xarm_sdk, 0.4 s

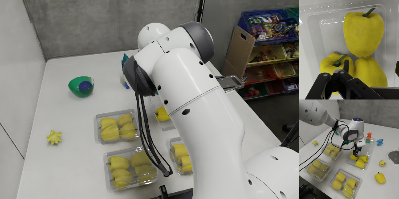R 671 -113 92, 2 -2 -100, 100 -9 3, 78. Camera -112 214 860, 73 -19 -66, -26 -97 0
arm.set_servo_cartesian([670.9, -112.8, 91.9, 178.5, 0.8, 84.8])
arm.set_gripper_position(751)

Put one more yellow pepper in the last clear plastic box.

arm.set_servo_cartesian([631.4, -165.9, 110.8, 180.0, -0.1, 78.3])
arm.set_gripper_position(850)
